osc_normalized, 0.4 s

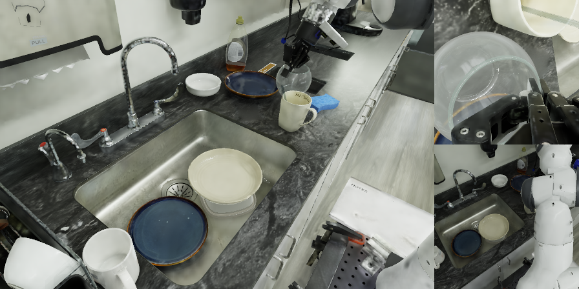R 529 -390 143, 15 47 -87, 28 83 49, 5. Camera 205 449 542, 44 -63 -64, -80 -60 5

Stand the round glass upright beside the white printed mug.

[-0.112, 0.143, 0.316, -0.001, 0.002, 0.061, 0.99]
